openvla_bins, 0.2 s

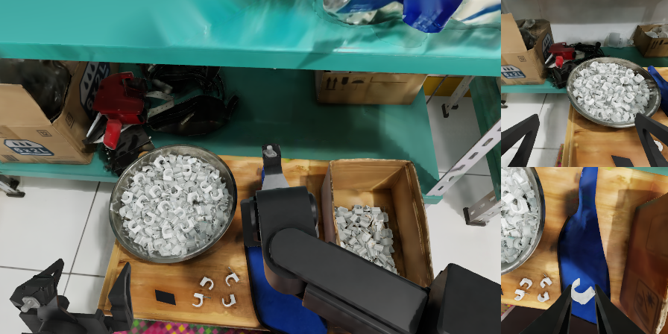R 41 91 591, 2 22 97, 99 -11 0, 23. L -233 151 544, 6 -65 76, 100 4 -4, 99. Camera 711, -3 -46 -89

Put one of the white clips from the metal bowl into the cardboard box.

172 123 121 129 135 139 17 128 128 128 128 128 128 253
